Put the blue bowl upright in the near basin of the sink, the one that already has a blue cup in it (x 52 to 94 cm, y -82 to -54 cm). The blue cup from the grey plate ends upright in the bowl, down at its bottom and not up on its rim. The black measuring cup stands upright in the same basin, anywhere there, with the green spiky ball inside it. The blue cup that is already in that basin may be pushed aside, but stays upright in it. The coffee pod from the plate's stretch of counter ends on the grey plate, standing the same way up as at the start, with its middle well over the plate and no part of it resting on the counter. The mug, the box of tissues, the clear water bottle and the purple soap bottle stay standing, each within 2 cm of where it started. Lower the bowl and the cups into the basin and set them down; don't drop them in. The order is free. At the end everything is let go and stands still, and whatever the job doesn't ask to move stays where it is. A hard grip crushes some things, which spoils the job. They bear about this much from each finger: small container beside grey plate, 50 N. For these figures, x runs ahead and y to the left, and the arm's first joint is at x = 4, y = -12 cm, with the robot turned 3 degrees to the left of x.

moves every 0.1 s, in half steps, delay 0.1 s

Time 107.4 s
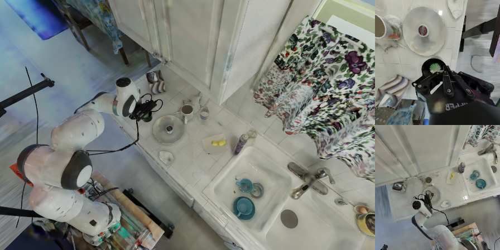C563 R433764399504600503434505425004e399651293

R568486412
R568488414
R568490414
R567492416
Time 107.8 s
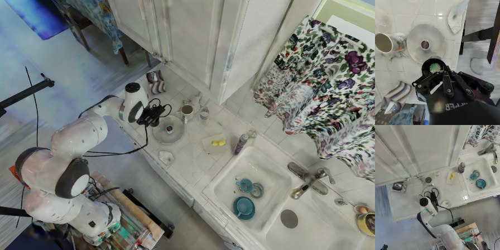C563 R447763389504600503434504425004e400650288

R567492416
R566494420
R566494420
R566494422502498501496
